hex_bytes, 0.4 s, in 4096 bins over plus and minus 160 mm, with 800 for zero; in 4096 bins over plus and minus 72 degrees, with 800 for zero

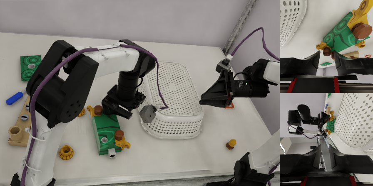R 312 543 543, -96 26 8, 27 94 22, 31. L 32 644 539, 1 100 0, -49 1 -87, 52. Camera 731, 14 71 69, 98 -19 0

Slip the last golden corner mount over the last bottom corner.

800800800800800800A8B7B78166DD8167F27DA6C9
